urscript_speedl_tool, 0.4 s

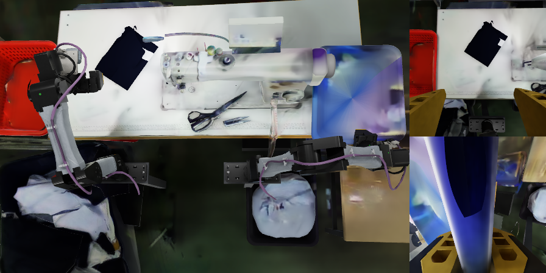R 432 1324 245, 2 79 61, -3 61 -79, 20. L -491 1055 400, -1 88 48, 100 1 1, 93. Camera 1679, -9 98 19, 100 9 0

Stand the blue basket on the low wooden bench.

speedl(in_tool([0.004, -0.008, -0.023, 0.09, 0.07, 0.04]), a=5) # right
rq_move(234) # right
speedl(in_tool([0.000, 0.000, 0.000, 0.00, 0.00, 0.00]), a=5) # left
rq_move(0) # left
